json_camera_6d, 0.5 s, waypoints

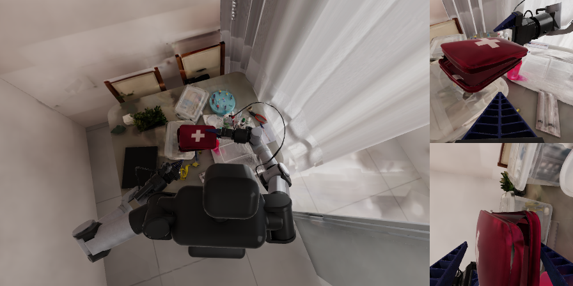R -39 -68 1159, -96 -21 16, 13 15 98, 101. L -183 100 1077, 61 -61 50, 77 61 -19, 0. Camera 1237, 0 -30 -95
{"right": {"position": [-0.039, -0.068, 1.159], "rotation": [0.229, -0.966, 0.122, 0.131, 0.155, 0.979], "gripper": 0.101}, "left": {"position": [-0.183, 0.100, 1.077], "rotation": [0.189, -0.501, -0.845, 0.768, 0.611, -0.190], "gripper": 0.000}}

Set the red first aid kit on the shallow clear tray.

{"right": {"position": [-0.035, -0.066, 1.136], "rotation": [0.144, -0.954, 0.261, 0.098, 0.277, 0.956], "gripper": 0.084}, "left": {"position": [-0.183, 0.100, 1.076], "rotation": [0.189, -0.501, -0.845, 0.767, 0.612, -0.191], "gripper": 0.000}}
